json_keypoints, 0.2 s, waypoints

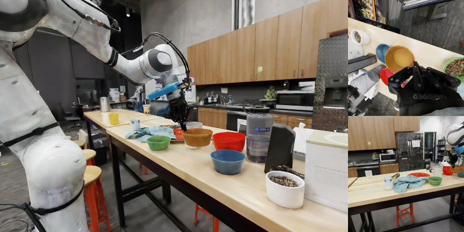R 414 -154 133, -4 -26 -97, 9 96 -26, 2. Camera -179 -478 294, 84 52 -16, 52 -85 -6
{"arm": {"points": [419.3, -123.0, 248.9, 413.3, -164.0, 135.8, 415.2, -143.1, 130.2]}}

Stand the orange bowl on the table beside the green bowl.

{"arm": {"points": [431.8, -58.3, 210.6, 426.5, -99.7, 97.6, 428.8, -80.4, 92.3]}}
